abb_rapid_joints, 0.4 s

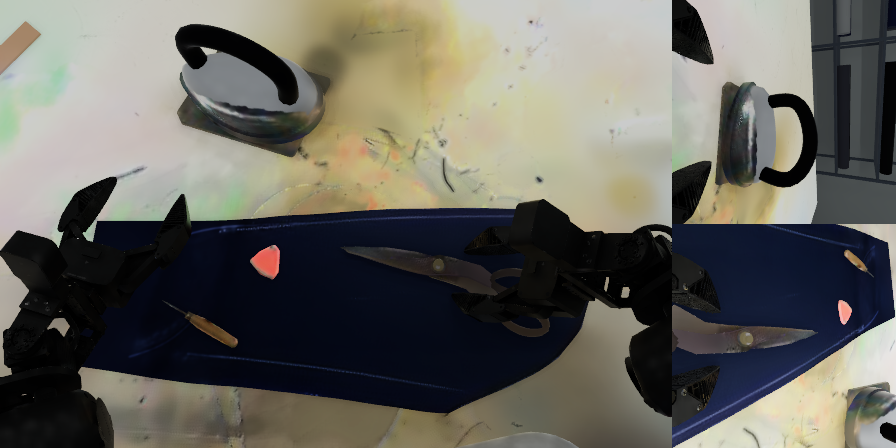R joints -12 -33 28 -126 3 55 57, 392 -38 12, 20 68 -71, 96 -28 0, 55. L joints 14 8 28 -128 7 38 -37, 484 348 98, 93 -25 -28, -26 -97 0, 92. Camera 157 -3 849, 34 14 -93, 4 -99 -14
T_ROB_R: MoveAbsJ [-12.0,-32.9,27.9,-125.7,3.3,55.0,57.1], vmax, fine, tool0;
T_ROB_R: g_MoveTo 54.6;
T_ROB_L: MoveAbsJ [14.2,8.3,28.3,-127.9,6.9,37.6,-37.3], vmax, fine, tool0;
T_ROB_L: g_MoveTo 92.4;

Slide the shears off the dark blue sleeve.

T_ROB_R: MoveAbsJ [-12.1,-33.2,27.5,-126.5,3.1,55.5,57.6], vmax, fine, tool0;
T_ROB_R: g_MoveTo 21.5;
